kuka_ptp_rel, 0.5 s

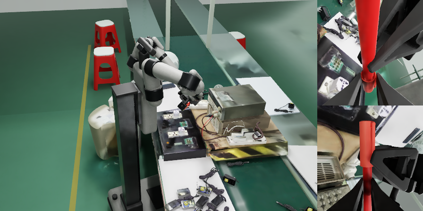R joints -95 67 -112 -131 -69 -12 -7, 323 -40 268, 31 58 -75, -41 79 45, 10. L joints -64 51 -94 -105 82 9 -58, 298 -30 240, -37 -92 -13, -62 14 77, 19. Torso joints 705. Base. Camera -471 -1369 1277, 32 76 -56, 92 -39 0

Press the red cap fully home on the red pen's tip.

R: PTP_REL {A1 0.02, A2 0.39, A3 -0.88, A4 -0.46, A5 -0.99, A6 1.06, A7 -0.10}
R: GRIP(0.0)
L: PTP_REL {A1 -0.13, A2 -0.27, A3 0.68, A4 0.36, A5 -0.64, A6 -0.88, A7 0.08}
L: GRIP(0.0)
